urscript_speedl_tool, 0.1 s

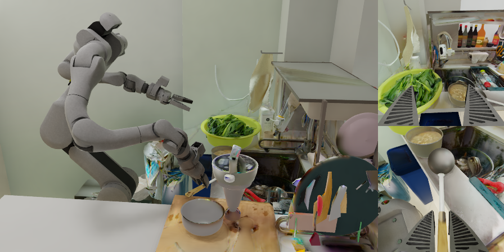R 62 762 1338, 34 82 46, 80 1 -60, 34. L 3 520 1752, 93 35 -10, -12 2 -99, 119. Camera 796, 0 34 94, 100 0 0

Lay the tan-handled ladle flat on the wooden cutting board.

speedl(in_tool([-0.002, 0.000, -0.004, 0.00, 0.00, 0.00]), a=5) # right
rq_move(185) # right
speedl(in_tool([0.000, 0.000, 0.000, 0.00, 0.00, 0.00]), a=5) # left
rq_move(1) # left
